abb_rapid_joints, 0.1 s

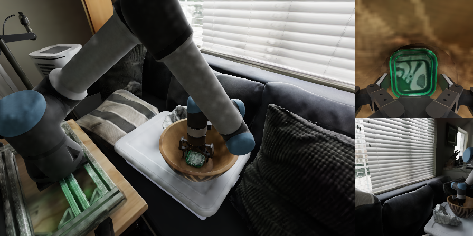R joints -223 -34 92 34 -268 113, 418 -217 157, -4 0 -100, 40 -91 -2, 85. Camera 44 -539 764, 53 59 -61, 71 -70 -7
MoveAbsJ [-223.0,-33.5,91.5,33.7,-268.3,113.2], vmax, fine, tool0;
g_MoveTo 84.9;

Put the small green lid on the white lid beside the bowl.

g_MoveTo 45.0;
